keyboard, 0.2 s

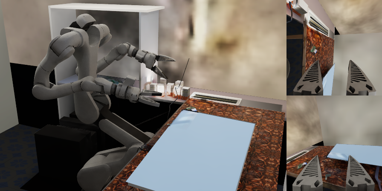R 86 623 1647, 97 19 -13, -15 10 -98, 119. L 173 545 1975, 88 34 -33, 33 -94 -10, 119. Camera 803, 0 34 94, 100 0 0

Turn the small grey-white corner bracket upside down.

R> d24 f42 w33 i1 q3 j5
